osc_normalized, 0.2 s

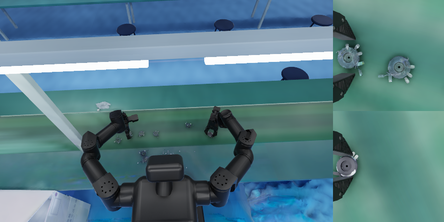R 505 -357 15, 0 -1 -100, -41 -91 1, 41. L 535 291 12, 0 0 -100, -97 -26 0, 64. Camera -160 -26 1324, 57 0 -82, -3 -100 -3

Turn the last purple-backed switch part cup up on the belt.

[0.000, 0.002, 0.005, 0.011, -0.003, -0.001, 0.49, 0.001, -0.004, 0.000, 0.000, 0.000, 0.000, -0.22]
